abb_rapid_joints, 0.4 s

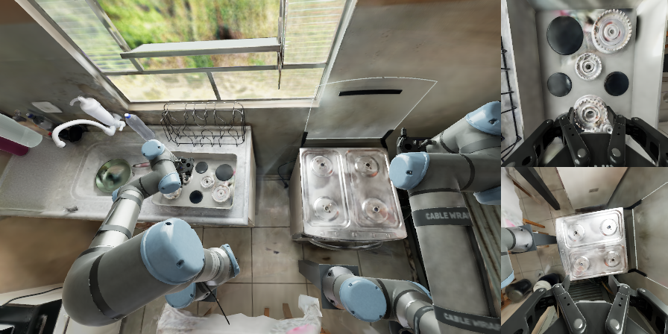R joints -92 -77 -104 -89 90 -83, 391 -449 411, 0 0 -100, 99 -16 0, 80. L joints -60 -97 -124 -49 90 122, 451 409 169, -1 0 -100, -100 4 1, 70. Camera 145 -1 1083, 37 9 -93, 3 -100 -8
T_ROB_R: MoveAbsJ [-92.5,-77.0,-103.9,-89.2,89.8,-83.2], vmax, fine, tool0;
T_ROB_R: g_MoveTo 80.2;
T_ROB_L: MoveAbsJ [-59.7,-96.7,-124.0,-49.4,89.9,122.4], vmax, fine, tool0;
T_ROB_L: g_MoveTo 70.1;

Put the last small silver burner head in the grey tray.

T_ROB_R: g_MoveTo 80.4;
T_ROB_L: MoveAbsJ [-59.8,-99.2,-125.5,-45.5,89.9,122.3], vmax, fine, tool0;
T_ROB_L: g_MoveTo 29.8;
